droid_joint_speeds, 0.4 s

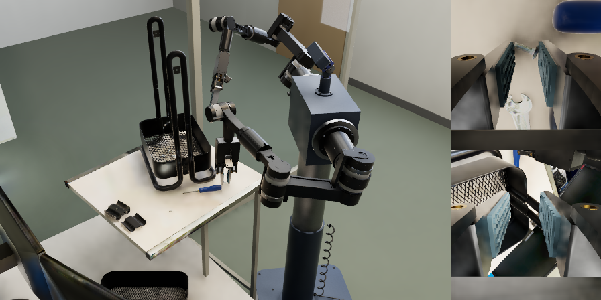R joints 33 25 -99 129 79 -141, 406 -167 306, 25 62 -74, -14 78 61, 25. L joints -9 96 -61 84 -90 16, 375 -3 26, 5 -4 -100, 99 12 5, 20. Camera 539 1559 1251, -9 -82 -56, -99 10 0

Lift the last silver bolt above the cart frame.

[0.00, 0.00, 0.00, 0.00, 0.00, 0.00, 0.68, 0.00, -0.01, -0.04, 0.00, 0.00, -0.03, 1.00]
